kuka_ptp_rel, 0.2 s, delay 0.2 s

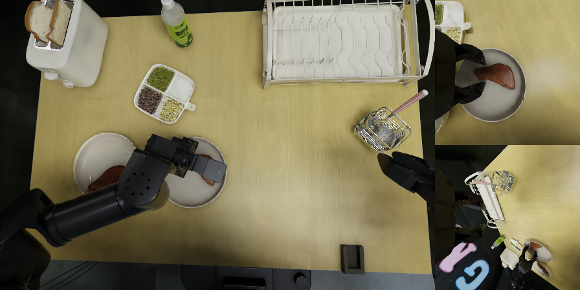R joints -51 -118 76 -142 62 -10 3, 348 -289 270, 62 44 -64, -10 86 49, 41. L joints -43 46 -77 -114 -34 47 -78, 356 164 25, 0 0 -100, -93 37 0, 54. Camera 300 1 854, 12 9 -99, 1 -100 -9

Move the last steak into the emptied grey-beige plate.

R: GRIP(41.3)
L: PTP_REL {A1 -1.83, A2 2.20, A3 1.13, A4 -4.74, A5 0.17, A6 4.30, A7 -4.12}
L: GRIP(54.9)
